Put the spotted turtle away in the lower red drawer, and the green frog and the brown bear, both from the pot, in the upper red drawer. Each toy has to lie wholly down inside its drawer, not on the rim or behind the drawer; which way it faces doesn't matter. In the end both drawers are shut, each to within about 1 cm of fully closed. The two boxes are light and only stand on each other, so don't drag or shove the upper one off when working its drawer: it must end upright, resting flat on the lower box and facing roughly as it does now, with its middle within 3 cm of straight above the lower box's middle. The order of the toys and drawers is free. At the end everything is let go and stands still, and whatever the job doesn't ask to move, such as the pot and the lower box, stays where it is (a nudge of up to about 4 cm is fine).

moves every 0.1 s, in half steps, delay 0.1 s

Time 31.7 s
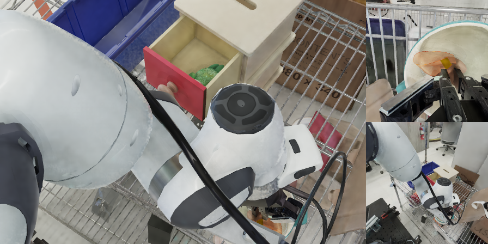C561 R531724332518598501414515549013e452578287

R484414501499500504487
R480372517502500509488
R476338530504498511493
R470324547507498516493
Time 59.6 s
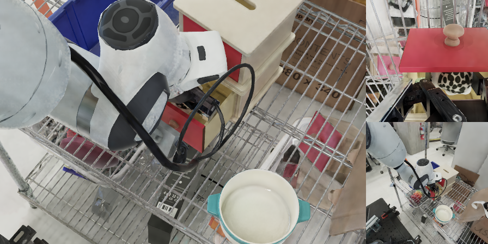C561 R502713379521594526421501561055e443577291

R500500498500500500511
R500498498500500500506
R494456491505498497500
R485412483510498492500
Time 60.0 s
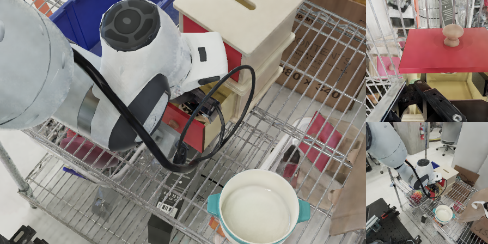C561 R502713379521594527421500561066e443577291

R463388452507498493500
R436376420
R423396397505498493500
R418420388511500488500
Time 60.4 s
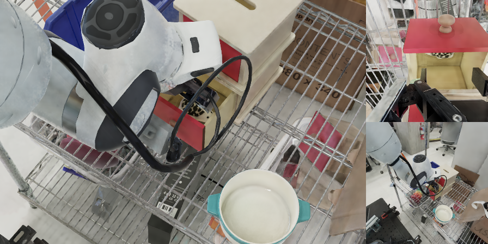C561 R500700377524591533421499561066e440568286

R436454404510502490500
R454508426510502490500
R473548452514502491500
R488556469512504490500
